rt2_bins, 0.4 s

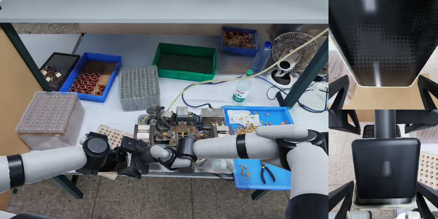R 321 177 201, 1 87 -49, 100 -1 -1, 77. L 322 296 204, -1 41 -91, -100 -1 1, 89. Camera 19 29 877, 62 1 -78, 1 -100 0

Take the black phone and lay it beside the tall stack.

0 128 128 128 128 128 128 100 128 127 128 129 128 127 100
